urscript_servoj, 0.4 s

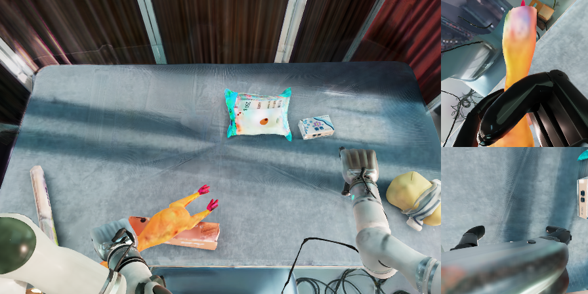R joints 36 -74 30 -98 -10 57 -74, 481 -364 117, 8 -1 -100, 99 -13 8, 98, tips -1 72 137, -7 156 143, -16 79 91, -33 80 77, -49 79 65. L joints -92 -86 -30 -120 -67 106 42, 295 191 150, -14 -10 -98, 77 62 -18, 19, tips -12 97 115, 5 114 147, 11 78 90, 26 80 78, 42 87 67. Camera 188 -36 863, 47 1 -88, -3 -100 -3
servoj([0.6356, -1.2888, 0.5234, -1.7030, -0.1705, 1.0015, -1.2927]) # right
rq_move(17) # right
set_thumb([-0.001, 0.072, 0.137]) # right
set_index([-0.007, 0.156, 0.143]) # right
set_middle([-0.016, 0.079, 0.091]) # right
set_ring([-0.033, 0.080, 0.077]) # right
set_little([-0.049, 0.079, 0.065]) # right
servoj([-1.6013, -1.4946, -0.5178, -2.0909, -1.1677, 1.8553, 0.7300]) # left
rq_move(209) # left
set_thumb([-0.012, 0.097, 0.115]) # left
set_index([0.005, 0.114, 0.147]) # left
set_middle([0.011, 0.078, 0.090]) # left
set_ring([0.026, 0.080, 0.078]) # left
set_little([0.042, 0.087, 0.067]) # left

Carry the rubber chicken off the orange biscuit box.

rq_move(2) # right
set_thumb([-0.001, 0.073, 0.137]) # right
servoj([-1.5304, -1.4713, -0.4663, -1.8873, -1.0934, 1.7355, 0.8929]) # left
rq_move(255) # left
